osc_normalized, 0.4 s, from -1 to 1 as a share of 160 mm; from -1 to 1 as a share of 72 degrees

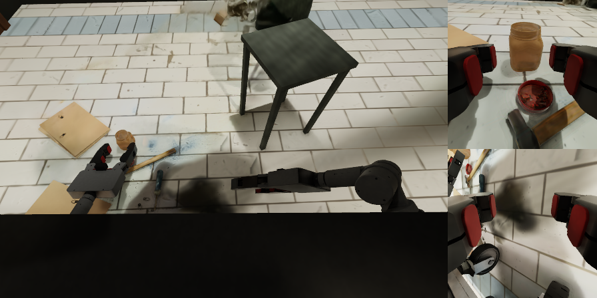R 428 -94 150, 21 61 -76, 8 -79 -61, 106. L 661 493 63, 93 -1 -36, -2 -100 0, 106. Base. Camera 136 -2 941, 51 0 -86, -1 -100 0

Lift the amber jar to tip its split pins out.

[0.000, 0.000, 0.000, 0.000, 0.000, 0.000, -1.00, 0.210, -0.008, -0.082, -0.001, 0.004, -0.001, -1.00, 0.000, 0.000, 0.000]
